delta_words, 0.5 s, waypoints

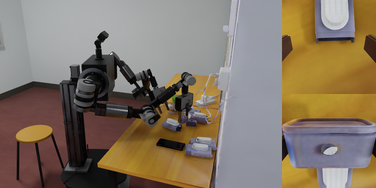R 287 736 1543, 1 100 0, -70 0 -72, 73. L 169 730 1658, 36 87 -35, -70 0 -71, 74. Base. Camera 839, 0 34 94, 100 0 0

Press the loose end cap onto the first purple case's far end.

R right 0 tipaway 0 close 41 L right 0 tipaway 0 B500475509
